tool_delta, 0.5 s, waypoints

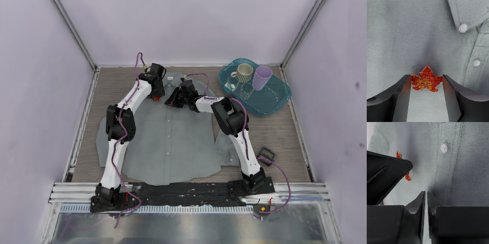R -109 959 641, -70 52 49, 64 77 9, 2. L -173 943 677, -12 86 50, 97 0 22, 45. Camera 980, -2 88 47, 100 2 0

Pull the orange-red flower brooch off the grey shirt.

R486526504491496502502 L522489471500503500475
